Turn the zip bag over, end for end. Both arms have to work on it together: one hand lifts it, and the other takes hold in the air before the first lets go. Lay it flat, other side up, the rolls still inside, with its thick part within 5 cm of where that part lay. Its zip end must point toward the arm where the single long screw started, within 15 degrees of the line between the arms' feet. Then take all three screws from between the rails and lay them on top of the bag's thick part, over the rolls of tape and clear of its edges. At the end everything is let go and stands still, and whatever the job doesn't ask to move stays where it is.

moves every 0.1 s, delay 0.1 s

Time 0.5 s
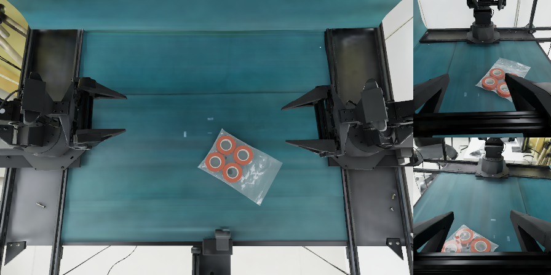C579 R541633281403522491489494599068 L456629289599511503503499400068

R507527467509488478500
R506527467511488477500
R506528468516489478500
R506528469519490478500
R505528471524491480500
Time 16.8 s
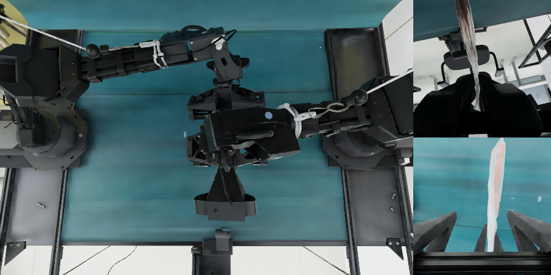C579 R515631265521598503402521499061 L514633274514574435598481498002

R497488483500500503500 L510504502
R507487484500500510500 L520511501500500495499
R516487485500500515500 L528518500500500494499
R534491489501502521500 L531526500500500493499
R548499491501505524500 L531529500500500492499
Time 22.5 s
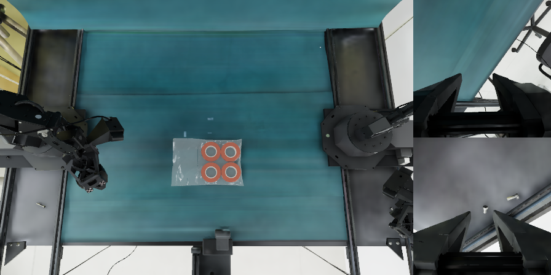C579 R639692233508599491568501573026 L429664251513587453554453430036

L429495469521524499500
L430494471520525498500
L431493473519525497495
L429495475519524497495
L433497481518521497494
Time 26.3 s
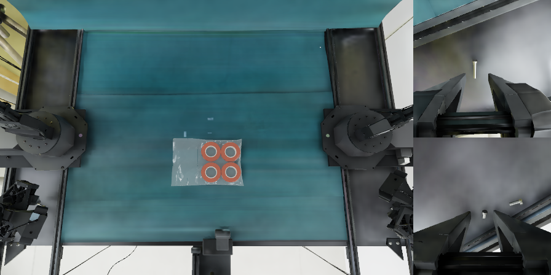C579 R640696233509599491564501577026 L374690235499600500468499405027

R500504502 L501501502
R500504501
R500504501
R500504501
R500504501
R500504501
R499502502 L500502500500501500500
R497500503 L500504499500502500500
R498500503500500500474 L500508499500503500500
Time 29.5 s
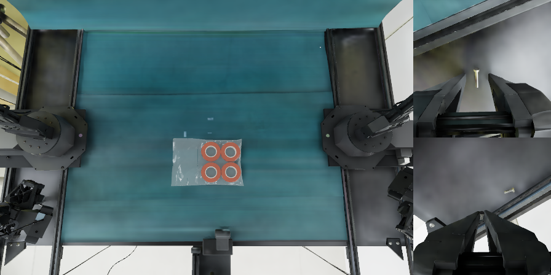C579 R638686234509599492563501578004 L374694235499600500465500406027

R459483496501493501497 L500500500501501500474
R444479499501491501497 L500494499500500500486
R436478504501490501497 L500490498
R431480510500490501497 L500479497
R430483514500490501497 L500471495
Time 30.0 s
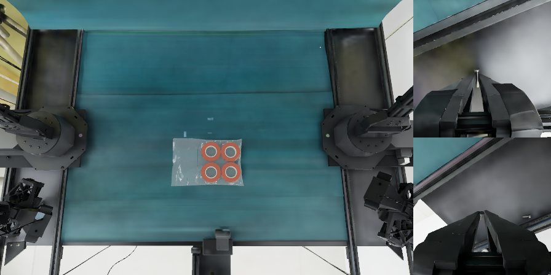C579 R616678233508599494550502587004 L375693237499600502464502407003

R429487518501490501497 L500472495
R429490520501490501497 L499477495
R430494523501490501497 L499486496
R430498525501489501497 L499492496
R430501526501489501497 L499495495
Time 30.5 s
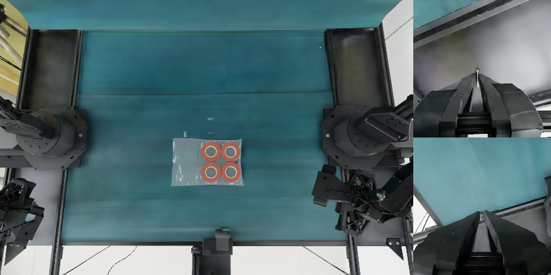C579 R585673241507600495533502594004 L375685237499600502464502407003

R430503527501489501497 L499496495
R430506529501489501497 L499496495
R429507529500489502497 L499497497
R430509529500489502497 L499498497
R430510530500489502497
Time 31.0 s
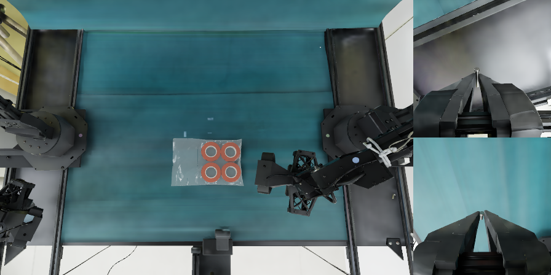C579 R554675253506600498514501599004 L375684236499600501464501407003

R430512530500489502497
R429513530500489503497
R435515528500490503497
R441517527500490502497
R454517520500492502497
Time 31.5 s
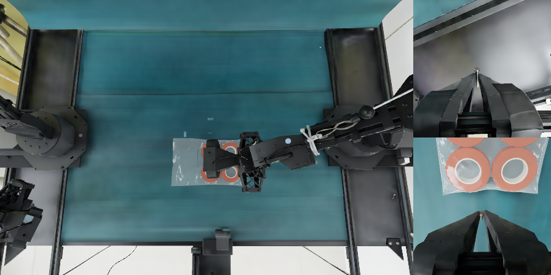C579 R525681266505600499497501600004 L374684236499600501465500407003

R465517514500495502497
R479514506500497502497
R488512502
R494507500
R495504499
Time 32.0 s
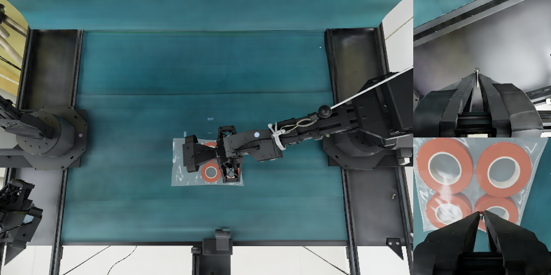C579 R515689271505600500491500600004 L374684236499600501465500407003

R497501499
R498500499
R498498499
R499498499
R499498499
R499498499
R499498500
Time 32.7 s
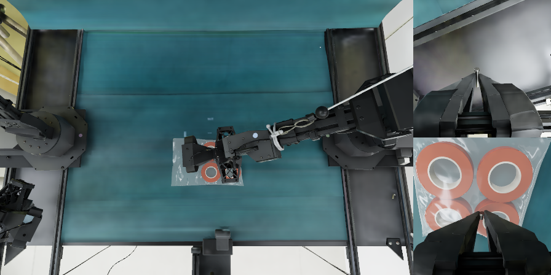C579 R514690271504600500490500600004 L374684236499600501465500406003

hold
hold
R500499500500500501522 L507496499
R500499500500500501522 L513493500
R500495500500500501516 L529487500500498500499
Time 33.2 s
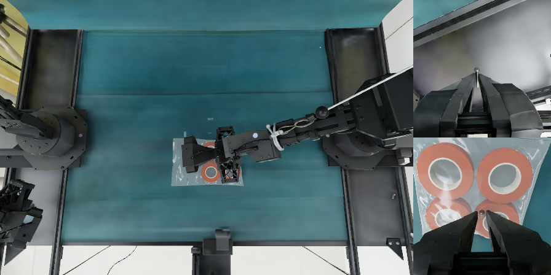C579 R514690271504600500490500600016 L375684236499600501464501407003

R501491500 L542482500500497500499
R508483496 L558479503500495500499
R514477492 L566478507500495500499
R531474483500500499500 L572480512499494500499
R545475474 L573482515499494500499
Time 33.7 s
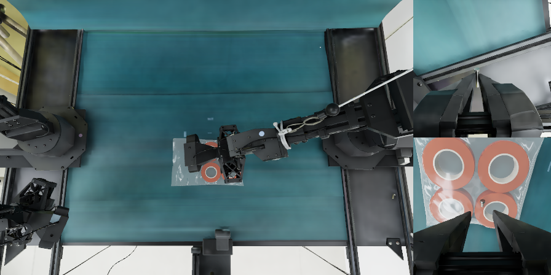C579 R517684270503600500491500600026 L397676237499600501468501405002

R560479467 L573486518500494500499
R569482464500499499500 L573490519500494500499
R574487463500500498500 L573495521500494500499
R575489464 L574497522500494500499
R576493466500500497500 L575500523500495500499
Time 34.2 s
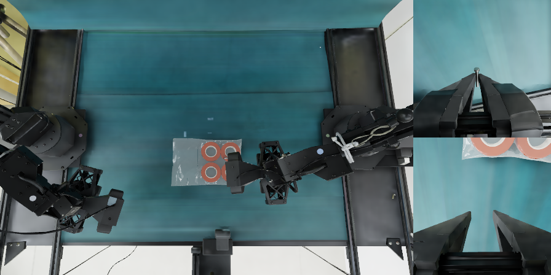C579 R543675257504600499492501600026 L429671244499600500476500403003

R577495467501499497500 L575502524500495500499
R578498469501499497500 L574504525500495500499
R578500471501499497500 L574505526500495500499
R579503474502498497500 L574507526500495500499
R579506477502498496500 L574508526500495499499
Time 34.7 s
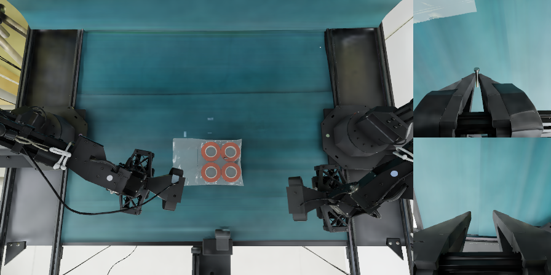C579 R576671242505600498494503600026 L461673254499600500483500401003

R580509481502498496500 L574509526499496499499
R580511485502499497500 L573510527499496499499
R580516492503499498500 L567511525499496499499
R581519497503498498500 L561512523499496499499
R578523507503498498500 L546512518499497499499
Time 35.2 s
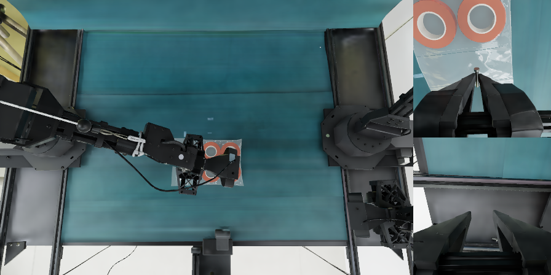C579 R610674234509600497495504600026 L492680264498600500490500401003

R576527514503498498500 L535511513500498498499
R563532520504498499500 L521508508
R552535523504498500500 L511506504
R533535521504499501500 L506502502
R520534517504499501500 L505499502
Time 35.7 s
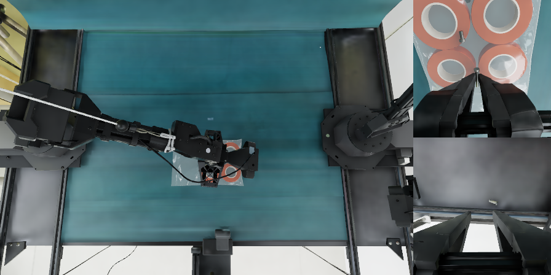C579 R639683238513599496494505600026 L503688268497600501493500400003

R507528512504500502500 L504496503
R501522509504500502500 L503495503
R498515508504500502500 L503494503
R497511507504499502500 L503494503
R497509508504499502500 L503494503
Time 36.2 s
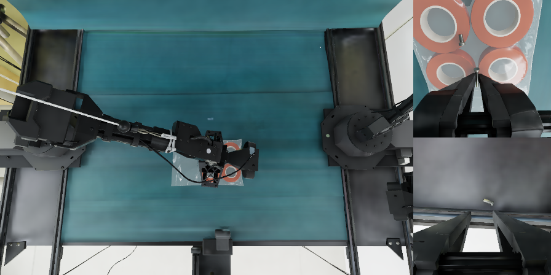C579 R643690240513599496495504600026 L503689268498600501493500400003

R498509508504499502500 L503494503
R497508507504499502500 L502495503
R497508507504499502500 L502495502
R498506506503500501500 L502494502
R499504504 L501495501
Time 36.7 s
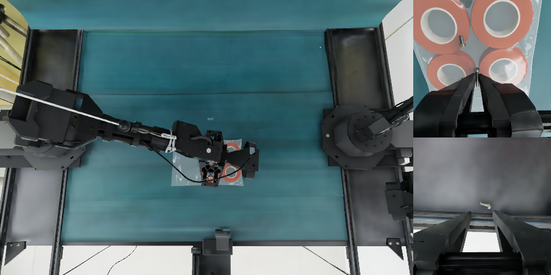C579 R643691241512599499494502600026 L503689268498600500492500400003

R499502502 L501495502
R500501501 L501495501
L501496500
L500496497
L499497496
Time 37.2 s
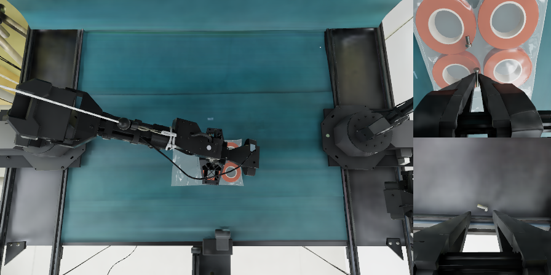C579 R643692242512599500494501600026 L504688269499600500493500400003

L500498496
L499499497
L499501498
L500500498
L500500498
L499501498
L499501498
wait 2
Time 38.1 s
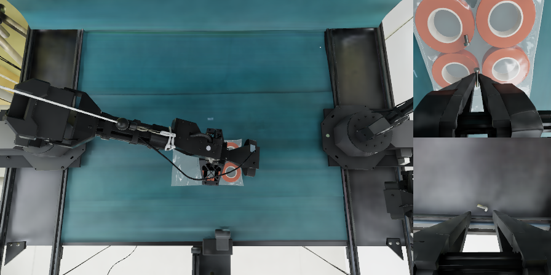C579 R643692242512599500494501600026 L504687269499600500492500400003

hold
hold
R500503500500501501500 L500500500499500500524
R500506500500502501500 L500500500500500500524
R500509501500503500500 L500497501500500500517
R500511500499503500500 L500494501
